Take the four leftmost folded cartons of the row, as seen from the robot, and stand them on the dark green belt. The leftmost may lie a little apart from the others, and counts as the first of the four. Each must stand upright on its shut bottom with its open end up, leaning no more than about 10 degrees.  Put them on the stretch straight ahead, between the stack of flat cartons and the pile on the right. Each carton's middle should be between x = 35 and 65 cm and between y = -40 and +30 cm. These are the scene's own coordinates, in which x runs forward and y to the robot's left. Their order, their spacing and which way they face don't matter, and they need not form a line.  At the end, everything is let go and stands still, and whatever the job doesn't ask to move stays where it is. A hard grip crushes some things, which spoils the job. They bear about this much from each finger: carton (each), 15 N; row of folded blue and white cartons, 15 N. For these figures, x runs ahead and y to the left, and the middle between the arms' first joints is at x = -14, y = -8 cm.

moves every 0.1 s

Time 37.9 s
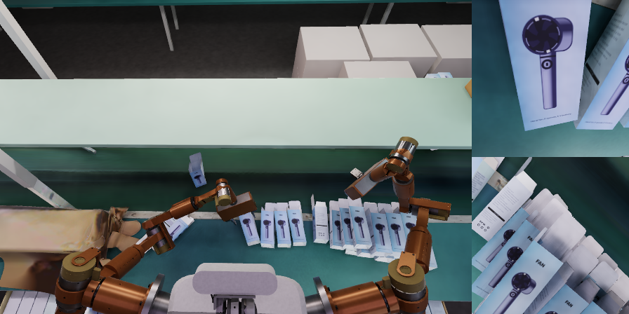C556 R607734372501596528579482559084e652734351 L502800365529595487593474525084e410765345

hold
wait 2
L505514498500500500495
L509527496500501500495
L510531494499501500495
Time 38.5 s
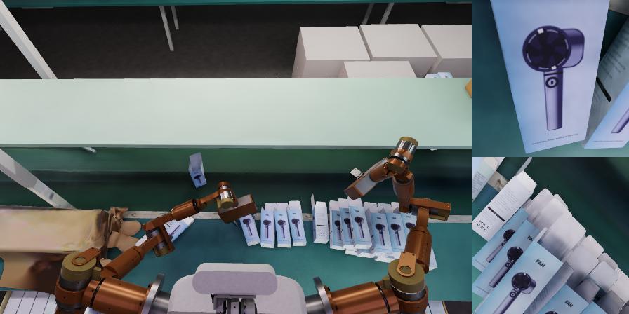C556 R607734372501596528579482559084e652734351 L504808365529595487594475525080e410766343

L510532494500500500495e497501499
L508529495500500500495e496498503
L507524496500501500495
L503513499500500500495
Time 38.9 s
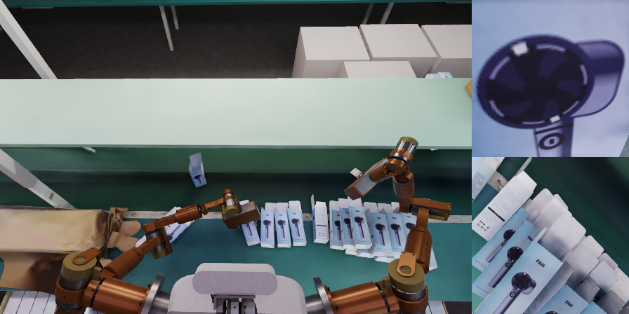C556 R607734372501596528579482559084e652734351 L507819363529595486594475524073e409767342

L501503500500500500495
L500501500500500500495
L501500500500500500495
L500499499500500500495
